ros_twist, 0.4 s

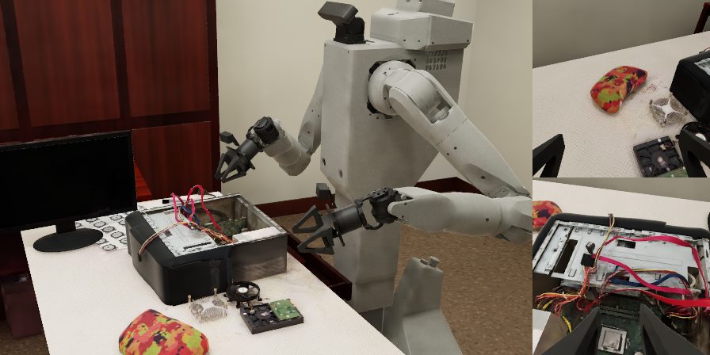R 482 -57 263, 79 24 -56, 30 -95 1, 31. L 437 445 280, 90 -25 -36, -27 -96 0, 89. Base. Head 0 48. Camera 934 1580 881, -32 -88 -34, -94 34 0

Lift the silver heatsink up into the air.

right_twist: {linear: {x: 0.004, y: 0.106, z: 0.000}, angular: {x: -0.01, y: 0.03, z: 0.15}}
right_gripper: {position: 0.032}
left_twist: {linear: {x: -0.002, y: 0.003, z: 0.005}, angular: {x: 0.01, y: 0.00, z: 0.00}}
left_gripper: {position: 0.089}
cmd_vel: {linear: {x: 0.000, y: 0.000}, angular: {z: 0.000}}
head: {pan: 0.00, tilt: 0.00}
